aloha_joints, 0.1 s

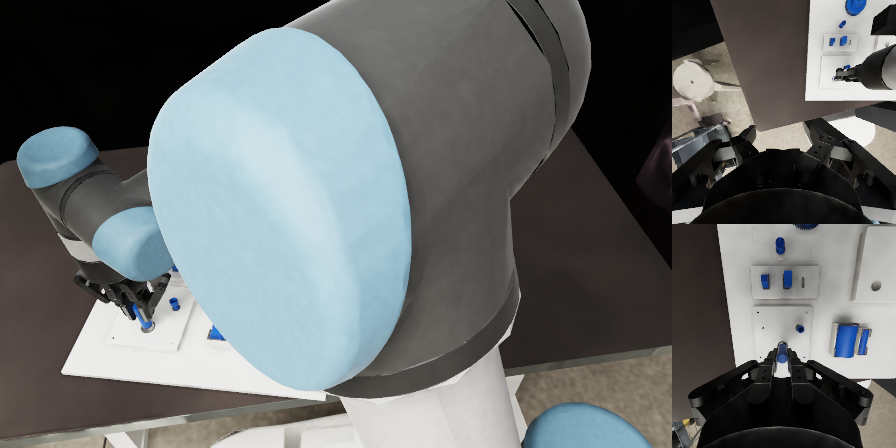R joints -140 -67 107 -130 -90 56, 344 218 66, 1 0 -100, -26 -96 0, 15. L joints -172 -113 122 -100 -90 24, 299 430 251, 0 0 -100, -26 -96 0, 85. Camera -127 -14 708, 67 -8 -74, -15 -99 -2
[-2.994, -1.965, 2.136, -1.743, -1.573, 0.417, 1.00, -2.437, -1.173, 1.873, -2.275, -1.577, 0.973, 0.18]

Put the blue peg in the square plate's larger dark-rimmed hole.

[-2.994, -1.965, 2.136, -1.743, -1.573, 0.417, 1.00, -2.436, -1.166, 1.877, -2.284, -1.576, 0.973, 0.00]
